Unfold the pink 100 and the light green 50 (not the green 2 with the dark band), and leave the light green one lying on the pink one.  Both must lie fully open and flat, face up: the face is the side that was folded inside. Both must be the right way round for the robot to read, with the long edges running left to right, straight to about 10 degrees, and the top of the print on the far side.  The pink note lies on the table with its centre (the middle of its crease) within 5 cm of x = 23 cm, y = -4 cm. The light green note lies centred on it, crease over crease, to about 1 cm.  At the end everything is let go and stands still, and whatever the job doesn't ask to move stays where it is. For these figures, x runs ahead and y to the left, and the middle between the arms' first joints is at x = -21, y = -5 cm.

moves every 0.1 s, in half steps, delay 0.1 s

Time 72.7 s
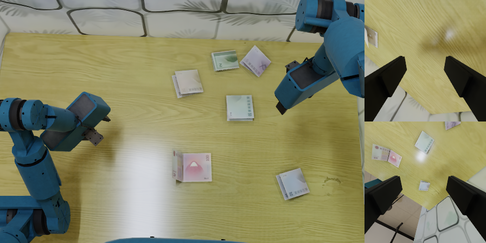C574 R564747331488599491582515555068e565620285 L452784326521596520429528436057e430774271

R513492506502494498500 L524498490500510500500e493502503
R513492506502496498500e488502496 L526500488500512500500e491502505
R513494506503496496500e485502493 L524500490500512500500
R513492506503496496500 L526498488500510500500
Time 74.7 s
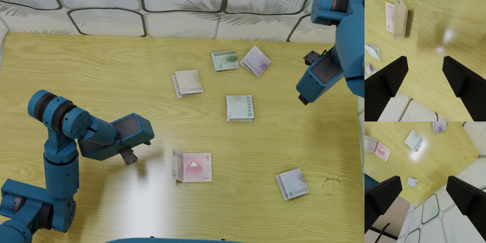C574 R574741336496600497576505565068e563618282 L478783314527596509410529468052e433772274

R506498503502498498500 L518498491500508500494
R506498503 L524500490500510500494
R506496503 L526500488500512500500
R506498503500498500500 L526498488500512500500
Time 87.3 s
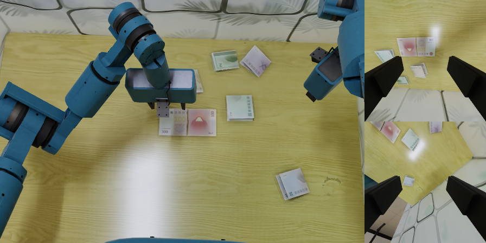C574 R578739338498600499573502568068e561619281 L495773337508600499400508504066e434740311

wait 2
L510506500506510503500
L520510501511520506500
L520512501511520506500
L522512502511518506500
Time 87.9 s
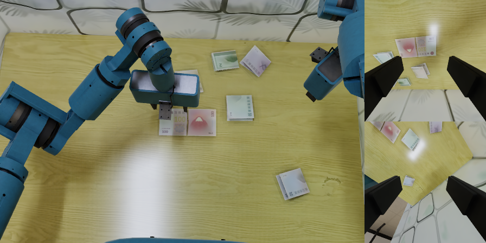C574 R578739338498600499573502568068e561619281 L497775337506600502401505512066e435740311

L522512502511520508500
L522510500511520508500
L522512500511520506500
L524514500513522506500
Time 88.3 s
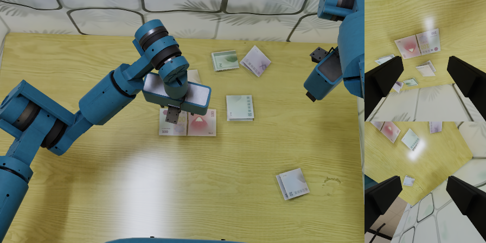C574 R578739338498600499573502568068e561619281 L501778337502599510404499527066e438739311

L522512502511520508500e507488505
L522510500511520508500e509486508
L522512502513520508500
L522512502511520506500
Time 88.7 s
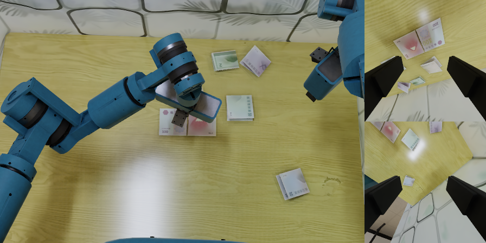C574 R578739338498600499573502568068e561619281 L506780338498598519409491541066e441737311

L522512502511520506500
L522512500513522508500
L520510499511520508500
L522510500511520506500
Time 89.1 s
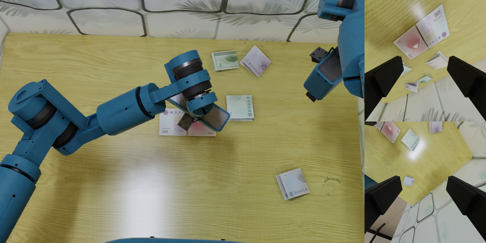C574 R578739338498600499573502568068e561619281 L510783338497596528417482553066e443737311

L524512500513522508500
L520510501511518508500
L520508501511520506495
L524510500513524508495e515520480
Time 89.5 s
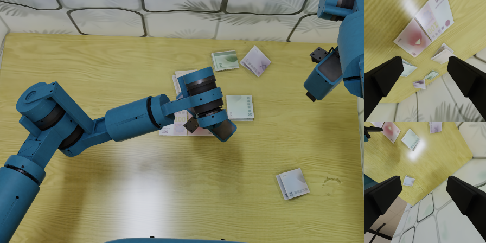C574 R578739338498600499573502568068e561619281 L515785338497593536427473563065e446736309

L518508499509518506500e516524476
L521510495509518506500
L524510500515524509500
L518508501511518506500
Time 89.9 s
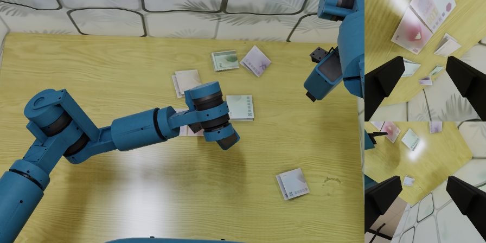C574 R578739338498600499573502568068e561619281 L519787339499589545439464571062e448739306

L518506499509520506500e508526475
L524508502513526508500e511534469
L517510495509516506500
L517508497511518508500
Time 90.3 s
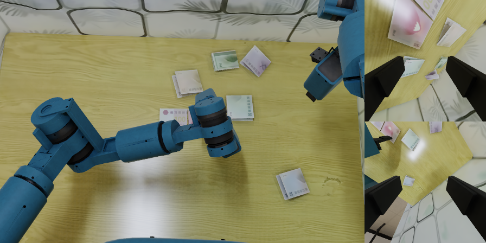C574 R578739338498600499573502568068e561619281 L523789340502586551452456576062e450743303

L524506500515526509500
L516504501509518506500e505530472
L516506501509518506500e504540464
L523512494511524508500
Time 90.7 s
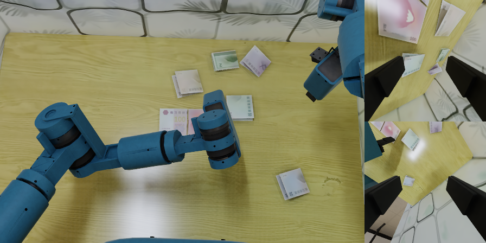C574 R578739338498600499573502568068e561619281 L527789340506580559468446577062e450746300

L515506496509516506500
L514506500507514505495e502526474
L520510501509518506495e502534464
L519514495509516506500
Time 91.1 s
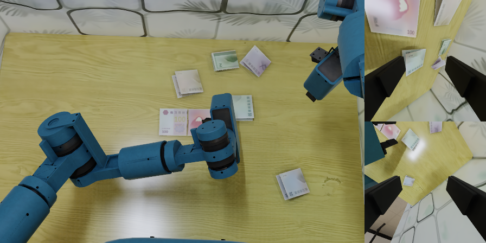C574 R578739338498600499573502568068e561619281 L531791341511576564482439577059e450750296

L511508498506510503500
L510508500504506503500e503524470
L512510500504506503500e509530461
L511516494502506500500
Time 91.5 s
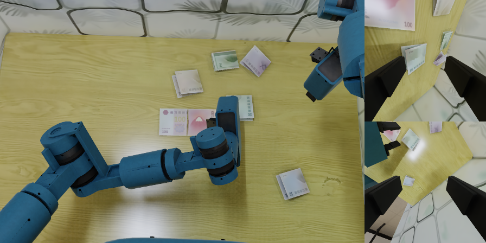C574 R578739338498600499573502568068e561619281 L534792340514573566489435575058e451754292

L511510498
L508508499502504502500
L508508499e507520469
L508508501502504502500e509524461
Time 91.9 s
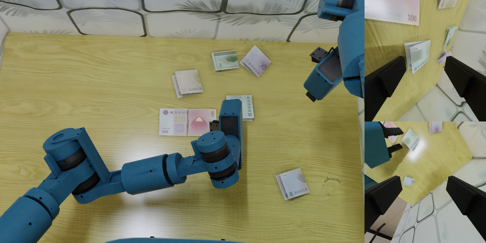C574 R578739338498600499573502568068e561619281 L537794340516572567492433574058e452756288

L507510495
L507508497502502500500
L506506499502504500500
L504506499e504512478
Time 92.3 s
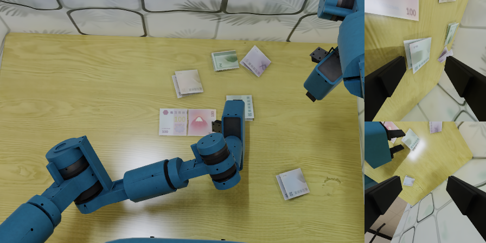C574 R578739338498600499573502568068e561619281 L538796340517572568494432573058e453759283

L504504501e506514475
L505506497500502500500
L504504499
L502504500
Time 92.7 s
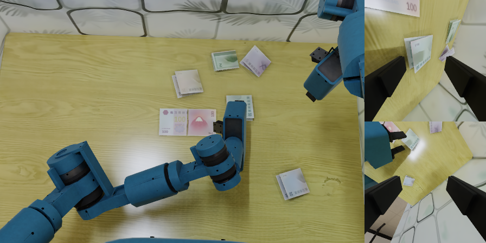C574 R578739338498600499573502568068e561619281 L539796340518571568496432573058e454761280

L504502501502502502500e507506483
L504502501e507508481
L505506497
L504504499
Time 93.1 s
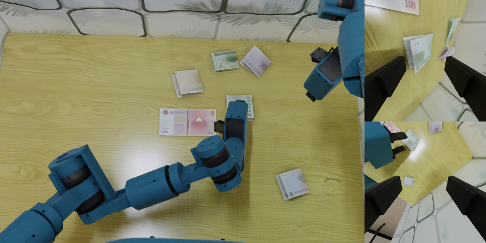C574 R578739338498600499573502568068e561619281 L540797340518571568497431573058e454762279

L504502499502502500500
L504502501e500508486
L502504500e503508484
L502502500500502500500e502506488
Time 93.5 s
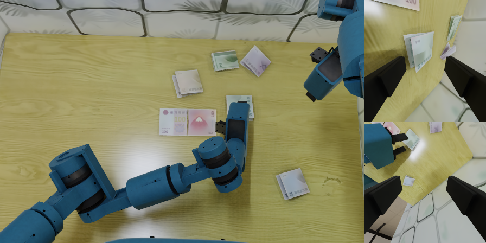C574 R578739338498600499573502568068e561619281 L541798340519571568498431572058e454761279

Le502506490
hold
hold
hold
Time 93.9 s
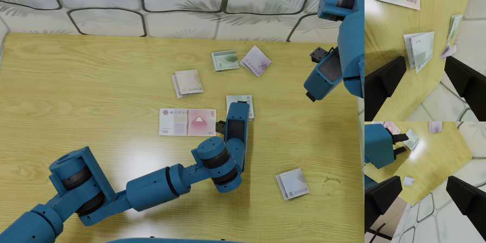C574 R578739338498600499573502568068e561619281 L541798340519571568499431572058e454762278

L500502500500500500487
L500504500500500500487
L500506500500500500494
L498506502
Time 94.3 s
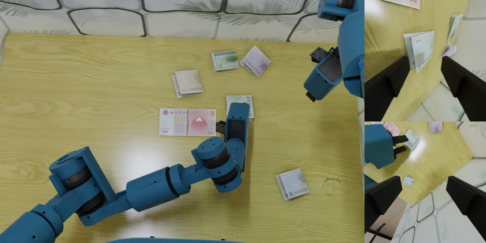C574 R578739338498600499573502568068e561619281 L541798340519570568499431572047e454762278

L498506502
L500504500e502506486
L500504500e505506485
L498506500
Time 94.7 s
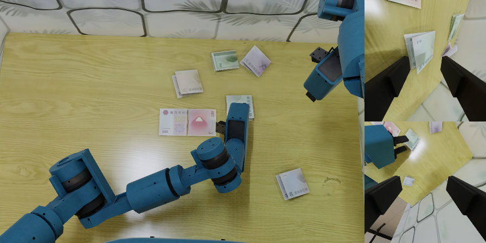C574 R578739338498600499573502568068e561619281 L541799340519570568499430572046e454763276

L498504500500502502500
L500504500
L500504500
L500506500
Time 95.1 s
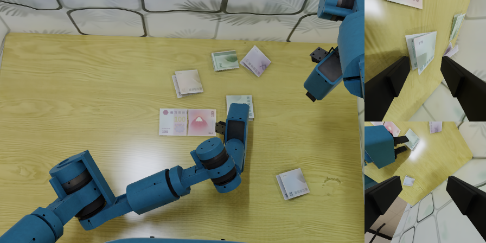C574 R578739338498600499573502568068e561619281 L541800340519570568500430572046e454763275

L500504500
L500504500
L500504500e504504487
L500506500e502506486
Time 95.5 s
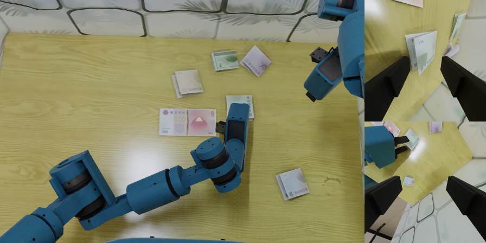C574 R578739338498600499573502568068e561619281 L541801340519570568500430572046e454763275

L500506498
L500504500
L500506500
L500506500
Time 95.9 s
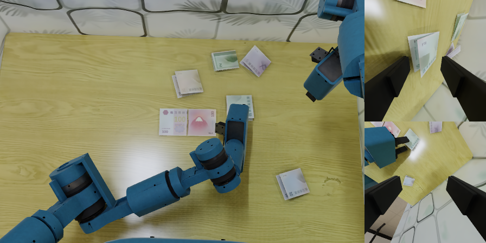C574 R578739338498600499573502568068e561619281 L541802340519571568500431572046e454764274

L500504498
L500504498
L500504500
L500500500
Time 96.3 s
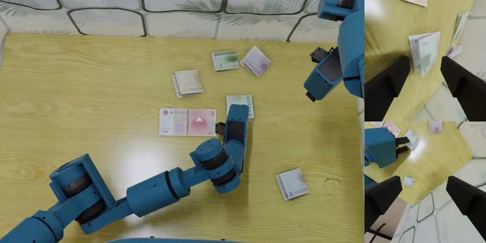C574 R578739338498600499573502568068e561619281 L541802340519571568500431572046e454764273

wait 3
L499498504500500500493
L499494506500500500493
L500498514500500500485
L500506524500500500487
